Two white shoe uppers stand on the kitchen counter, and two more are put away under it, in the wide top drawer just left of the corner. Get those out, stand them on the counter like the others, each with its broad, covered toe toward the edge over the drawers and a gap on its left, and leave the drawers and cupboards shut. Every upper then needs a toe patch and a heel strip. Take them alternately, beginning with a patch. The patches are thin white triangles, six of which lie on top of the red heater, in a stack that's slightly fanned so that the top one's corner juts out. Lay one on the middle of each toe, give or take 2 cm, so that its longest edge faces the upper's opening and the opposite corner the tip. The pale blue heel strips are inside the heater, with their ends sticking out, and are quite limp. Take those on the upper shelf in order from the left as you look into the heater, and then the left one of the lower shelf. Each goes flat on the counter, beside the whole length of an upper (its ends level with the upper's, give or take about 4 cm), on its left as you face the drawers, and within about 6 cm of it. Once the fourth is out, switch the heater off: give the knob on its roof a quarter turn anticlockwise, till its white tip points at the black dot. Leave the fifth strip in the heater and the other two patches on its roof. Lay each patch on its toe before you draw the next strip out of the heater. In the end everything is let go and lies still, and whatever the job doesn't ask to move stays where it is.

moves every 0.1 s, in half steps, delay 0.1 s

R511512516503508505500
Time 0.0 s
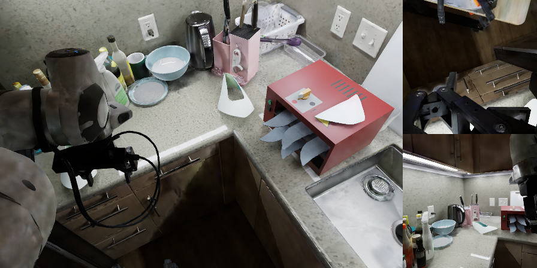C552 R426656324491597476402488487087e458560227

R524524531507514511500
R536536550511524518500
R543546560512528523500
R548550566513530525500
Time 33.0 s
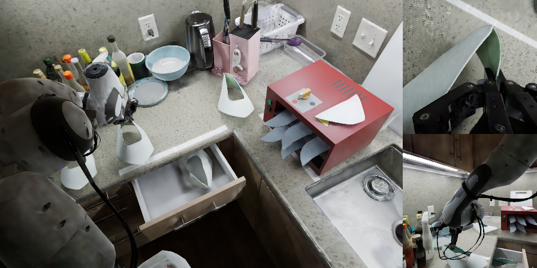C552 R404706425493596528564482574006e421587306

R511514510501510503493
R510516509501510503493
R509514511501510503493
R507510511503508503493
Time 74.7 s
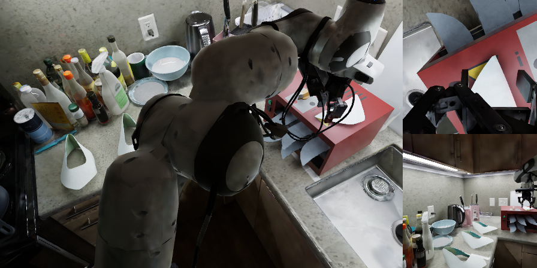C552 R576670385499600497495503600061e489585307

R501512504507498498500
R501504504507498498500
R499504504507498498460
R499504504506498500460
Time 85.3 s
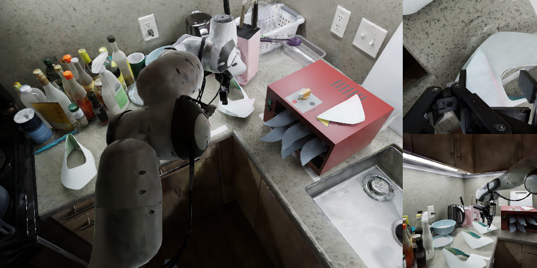C552 R503699442500600503516497599065e466608328

R556444407494468487500
R557470397494468485500
R557484395496468486500
R554488393498466487500
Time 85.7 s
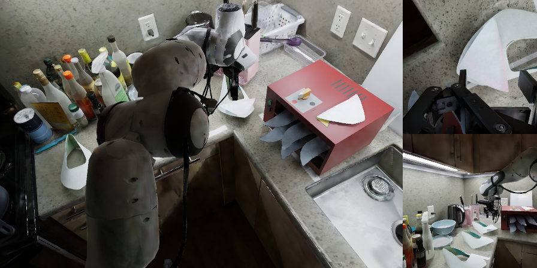C552 R512690435505600503503496600065e467598324

R550486392498466487500
R548484392498466487500
R548482392498466487500
R545482393498466487500
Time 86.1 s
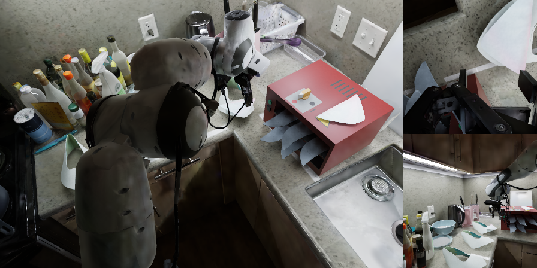C552 R523689425511599506487496599065e467589318

R545482393500466487500
R545484395500466487500
R528486414499474491500
R524488420498476493500
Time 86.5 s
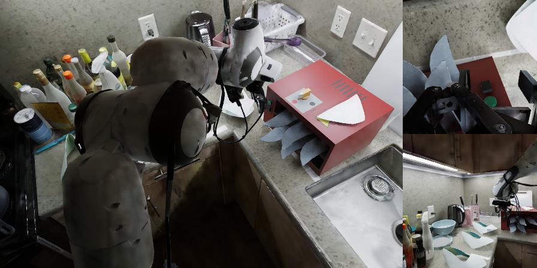C552 R532688415517598509473496596065e467582312

R520488426498478493500
R521490429499478491500
R514492437498482493500
R510492442499484496500
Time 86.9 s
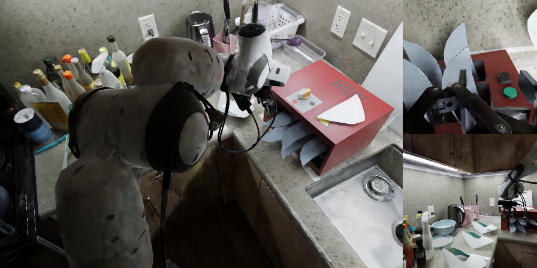C552 R537687409519598511464497593065e468578308

R507492447499484496500
R506494449497486495500
R506494449497486495500
R503494453497488497500
